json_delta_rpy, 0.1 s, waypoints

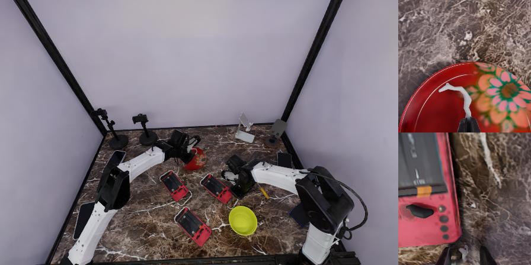R 288 -207 16, 8 8 -99, 64 -77 -1, 29. L 504 6 34, 39 -48 -79, -77 -64 1, 5. Camera -63 -41 826, 68 0 -73, -3 -100 -3

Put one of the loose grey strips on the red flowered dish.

{"right": {"position": {"x": 0.1, "y": -0.7, "z": 0.5}, "rotation": {"roll": 0.2, "pitch": -0.4, "yaw": -0.2}}, "left": {"position": {"x": 1.9, "y": -1.2, "z": 4.3}, "rotation": {"roll": -0.1, "pitch": -0.6, "yaw": 0.0}, "grip": 0.00}}
